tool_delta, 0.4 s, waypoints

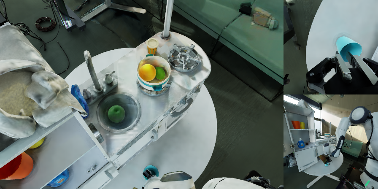R 64 1071 102, 6 96 27, -66 -17 74, 28. Camera 1177, 0 89 46, 100 0 0

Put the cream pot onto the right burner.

R490496477501500499499
